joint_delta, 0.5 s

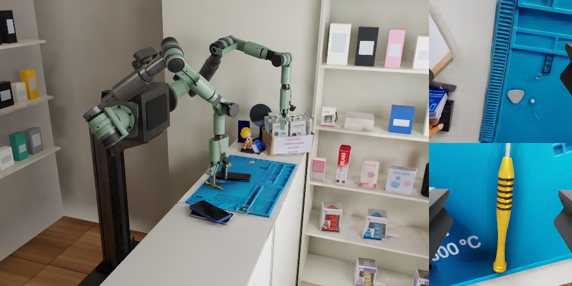R joints 38 85 -49 -86 146 50 80, 399 -150 43, 0 -1 -100, -35 -94 1, 60. L joints -52 97 -94 58 -13 79 -26, 597 235 190, 0 -1 -100, 11 -99 1, 73. Camera 937 -1676 804, -32 88 -34, 94 34 0

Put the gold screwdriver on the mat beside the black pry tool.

R505505489492505487523496 L500500500500500500500502
